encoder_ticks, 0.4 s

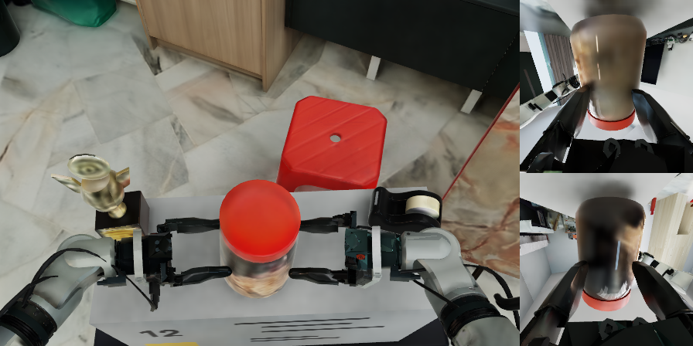R joints -54 -43 76 45 -104 24 -71, 327 -40 476, 5 99 -16, -100 5 1, 57. L joints -45 63 -66 17 113 18 54, 318 75 482, 24 -95 -19, 97 23 5, 57. Camera 99 -8 1071, 50 5 -86, 7 -100 -1
1434,1557,2910,2558,870,2323,1235,57,1534,2764,1300,2242,3333,2251,2664,57

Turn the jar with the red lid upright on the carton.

1433,1604,2910,2572,867,2371,1218,56,1511,2730,1245,2256,3316,2325,2672,56
